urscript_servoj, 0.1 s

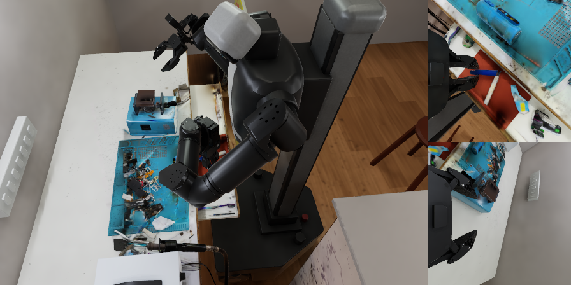R joints 4 -7 -47 -130 31 47 93, 374 -442 205, 76 32 -57, 39 -92 0, 92. L joints -59 18 -102 -106 136 40 78, 163 -18 -7, -5 2 -100, -74 -67 2, 17. Camera 221 716 1107, -6 -61 -79, -100 9 0
servoj([0.0709, -0.1261, -0.8228, -2.2758, 0.5332, 0.8259, 1.6240]) # right
rq_move(0) # right
servoj([-1.0356, 0.3128, -1.7878, -1.8515, 2.3790, 0.7015, 1.3652]) # left
rq_move(207) # left

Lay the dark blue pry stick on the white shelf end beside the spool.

servoj([-1.0333, 0.4200, -1.8185, -1.9571, 2.3995, 0.5313, 1.3535]) # left
rq_move(255) # left
